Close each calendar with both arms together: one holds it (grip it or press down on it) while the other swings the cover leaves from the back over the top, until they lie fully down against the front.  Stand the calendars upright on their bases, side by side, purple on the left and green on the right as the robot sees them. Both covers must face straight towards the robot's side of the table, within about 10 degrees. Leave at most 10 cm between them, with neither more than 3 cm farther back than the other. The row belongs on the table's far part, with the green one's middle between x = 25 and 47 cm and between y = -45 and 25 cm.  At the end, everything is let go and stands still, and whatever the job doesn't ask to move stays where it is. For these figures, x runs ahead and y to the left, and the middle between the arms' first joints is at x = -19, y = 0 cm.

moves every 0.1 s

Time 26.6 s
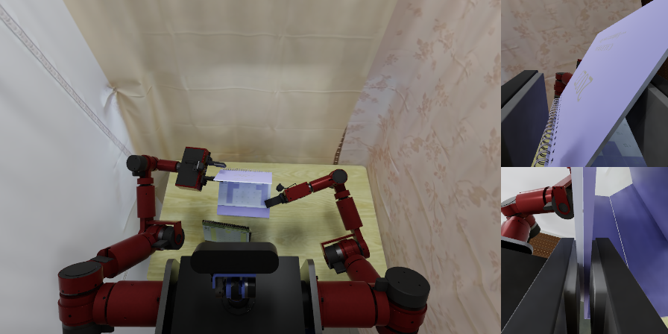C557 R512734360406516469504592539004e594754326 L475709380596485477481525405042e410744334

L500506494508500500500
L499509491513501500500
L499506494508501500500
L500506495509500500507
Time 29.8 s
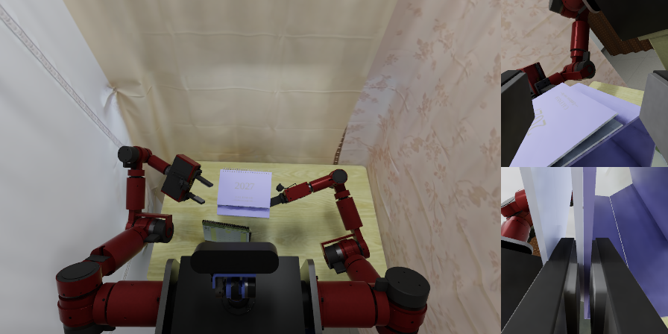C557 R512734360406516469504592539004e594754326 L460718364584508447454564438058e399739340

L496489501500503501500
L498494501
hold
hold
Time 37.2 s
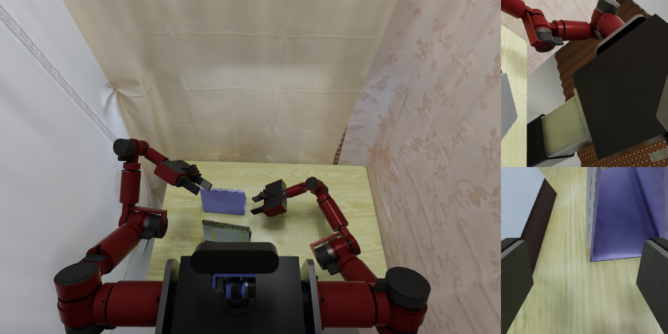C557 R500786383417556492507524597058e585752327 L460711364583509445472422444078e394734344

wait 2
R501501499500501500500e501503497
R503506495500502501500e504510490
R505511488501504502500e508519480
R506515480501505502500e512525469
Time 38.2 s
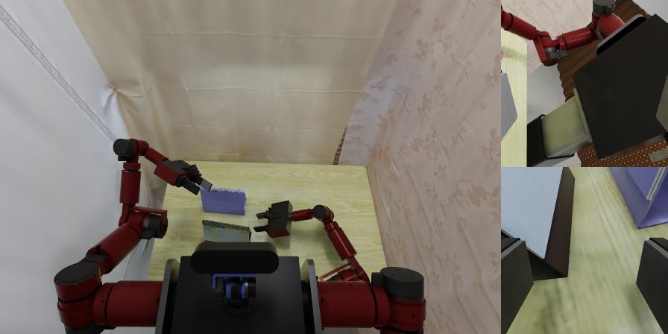C557 R504793366413549504517522596058e593768304 L460711364583509445472422444078e394734344

R504502449500503505500e516516446
R503496451499503505500e515511449
R502494455499502504500e513506457
R501494465499501504500e510503467
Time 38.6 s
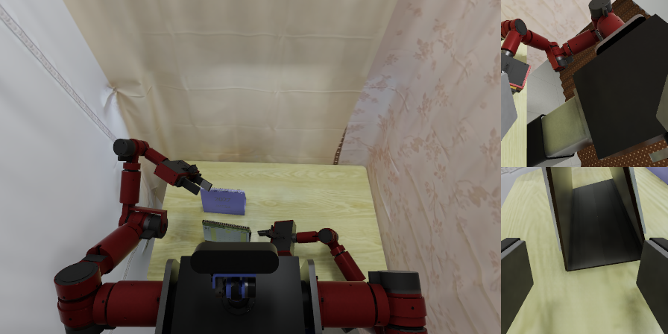C557 R505791344410542508519524595058e600773282 L460711364583509445472422444078e394734344

R501496479e505501481
R500499492e502500493
hold
hold
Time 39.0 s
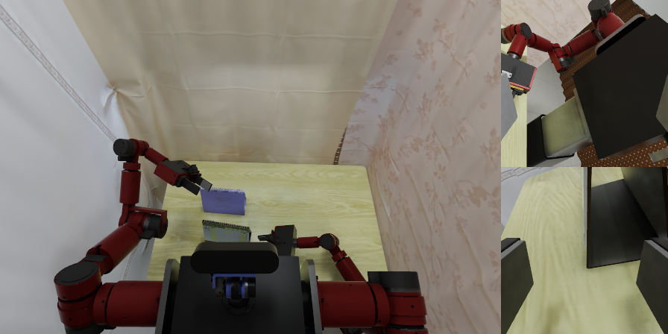C557 R505790341409541508519525595058e601773278 L460711364583509445472422444078e394734344

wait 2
R496502501500500500494
R492504501500499500494
R490504501500499500491
R489504502500499500492
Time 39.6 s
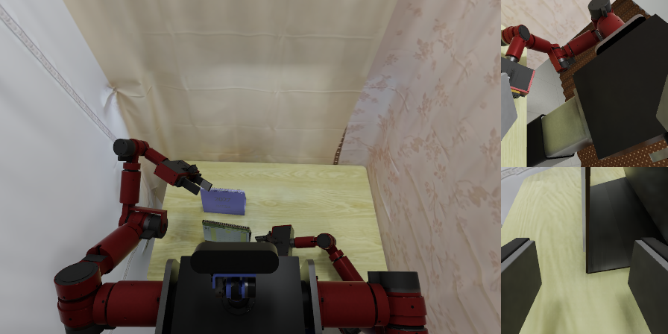C557 R502792341409541507519525595049e599773279 L460711364583509445472422444078e394734344

R489504501500499500491
R489503501500499500492
R489503501501499500493
R489503502501500500495
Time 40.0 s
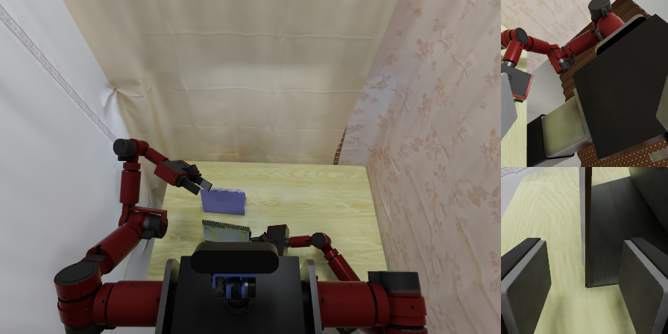C557 R497794342409541506518525595038e596773281 L460711364583509445472422444078e394734344

R489502501
R489502501
R489502501500500501495
R490501501
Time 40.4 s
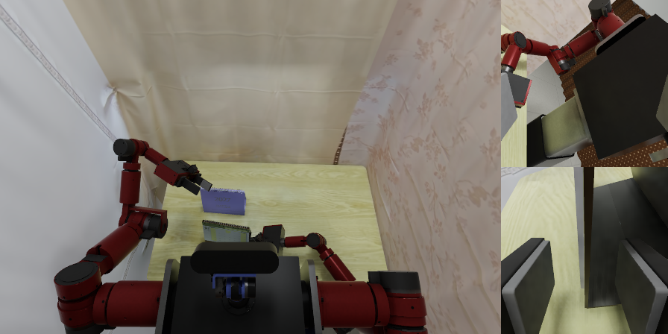C557 R493795342409541507518525595034e593773281 L460711364583509445472422444078e394734344

R493500501
R497500501500499500467
R499500500500499500467
R500499500500500500485
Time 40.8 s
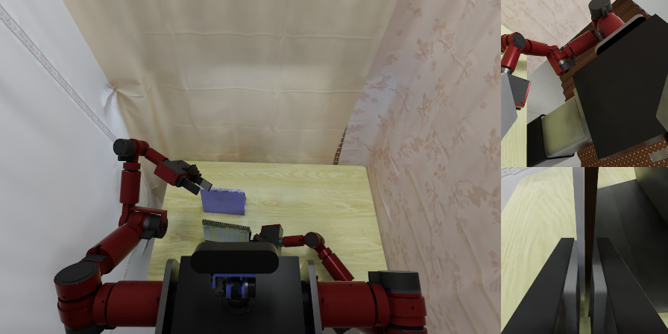C557 R491795343409541506517525595004e592773282 L460711364583509445472422444078e394734344

hold
hold
hold
R500494500
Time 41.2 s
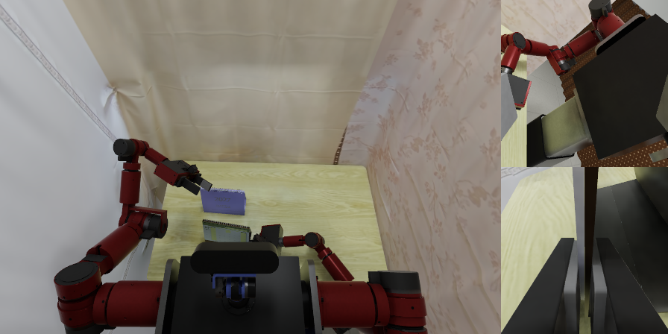C557 R491794342409541506517525595004e592773283 L460711364583509445472422444078e394734344

R500488500
R500486500
R500486501
R500486501
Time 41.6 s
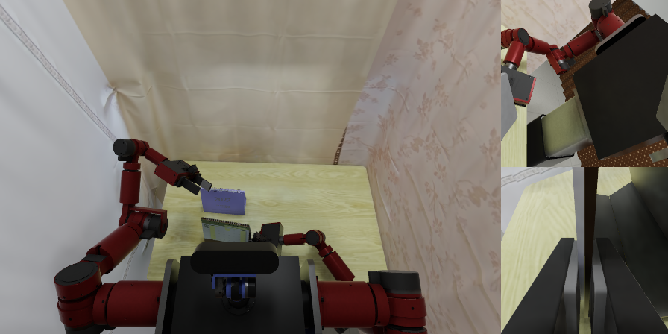C557 R491789342409541506517525595004e592773284 L460711364583509445472422444078e394734344

R500487500
R500493500
hold
hold
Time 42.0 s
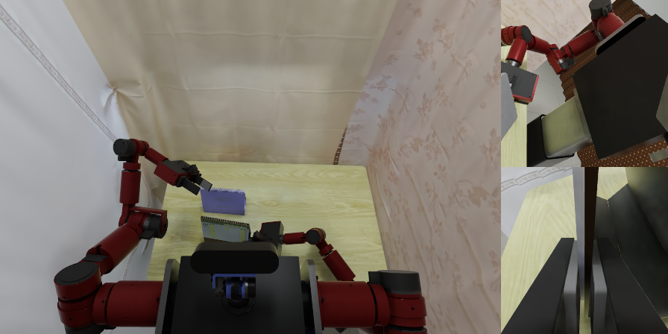C557 R491786342409541506517525595004e592773285 L460711364583509445472422444078e394734344

hold
R502498501499500500497e501500502
R506493504495501501497e504499507
R510486508490502503497e508498513
R515479512486502503497e511496519
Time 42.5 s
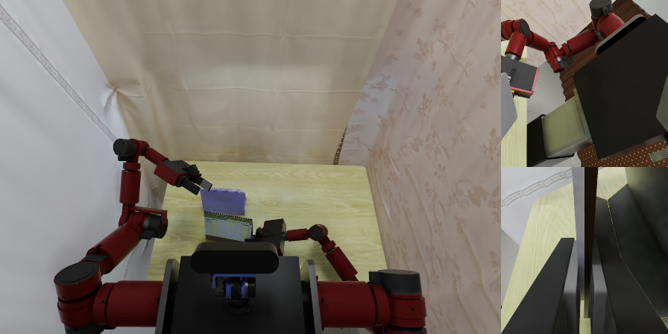C557 R494782344408539502518537591004e595772289 L460711364583509445472422444078e394734344

R521472514483502504497e514495524
R524464515482502505497e517493526
R527459515480501504497e518490529
R530453514479500504497e519488531
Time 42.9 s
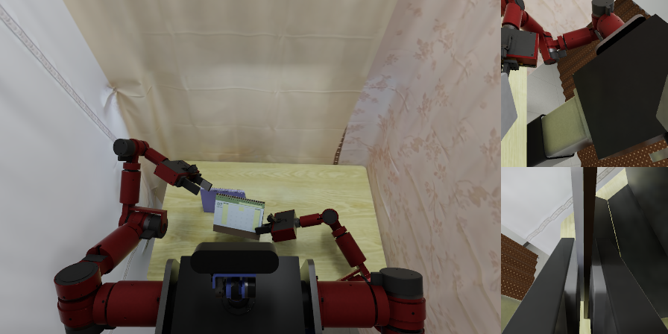C557 R505765349405531492515565574004e602769300 L460711364583509445472422444078e394734344

R532449512480500505497e520486529
R533447508481499504497e520485527
R533448504482498503497e518483526
R531451502485497502497e517483523
